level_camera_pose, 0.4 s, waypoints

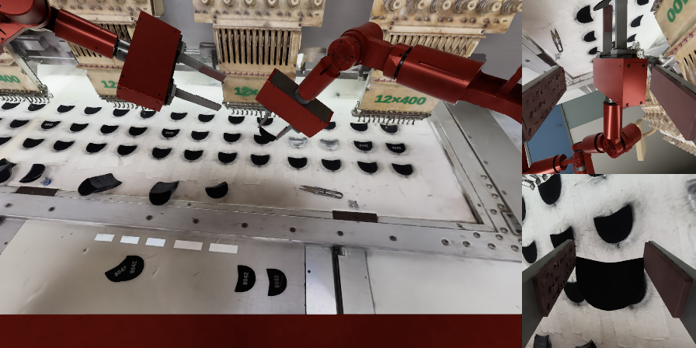R 26 458 522, -37 86 35, 83 48 -30, 52. L -93 299 463, 84 53 12, 8 -34 94, 67. Base. Head 0 52. Camera 534, 0 78 62, 100 0 0
R506614380463586535583548470052 L477575366584553512508466594067 B500500500 E500500

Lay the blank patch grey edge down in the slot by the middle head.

R519619388490589544596520481048 L477575366584553513508466594067
